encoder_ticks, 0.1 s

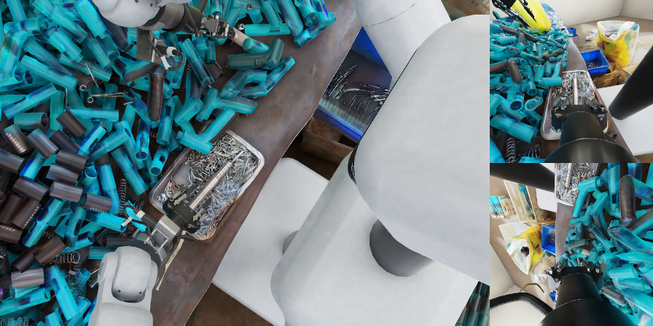R joints -116 -80 53 86 47 -21 -78, 420 -256 212, -31 -46 -83, 89 16 -42, 30. L joints 11 -26 59 -113 -27 7 33, 297 39 51, -1 -72 -69, -99 12 -11, 35. Camera 141 104 1095, 11 -16 -98, -84 -55 0
732,1136,2651,3029,2577,1809,1165,30,2175,1747,2717,761,1745,2132,2425,35

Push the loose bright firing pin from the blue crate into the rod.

732,1136,2651,3029,2577,1809,1165,30,2142,1815,2694,727,1716,2120,2478,36
